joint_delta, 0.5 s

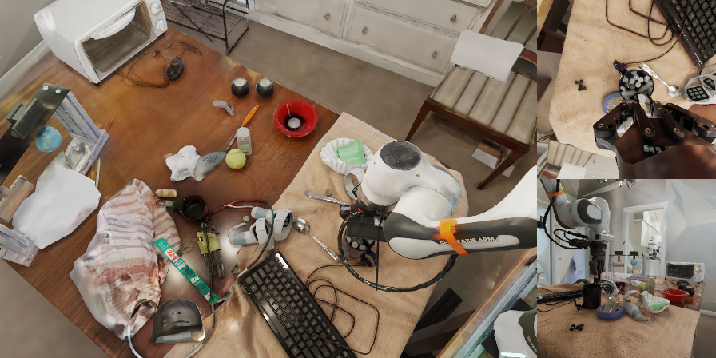R joints 24 4 -8 -139 2 143 65, 466 143 128, -2 1 -100, 76 65 -1, 21. Camera 359 546 1046, 35 -30 -89, -65 -76 0

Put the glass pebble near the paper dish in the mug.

R512455510463472504534480
